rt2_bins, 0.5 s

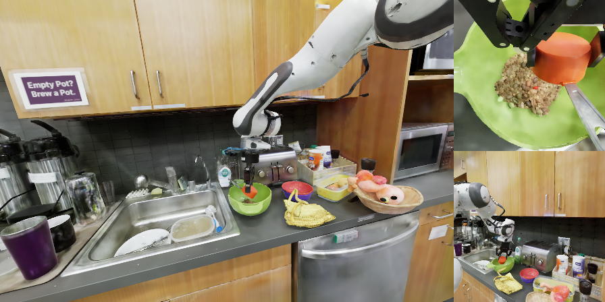R 614 225 106, -13 19 -97, -75 62 22, 59. Camera 80 537 409, 90 -38 -21, -40 -91 -8

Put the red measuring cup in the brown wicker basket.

0 75 41 147 111 116 135 199
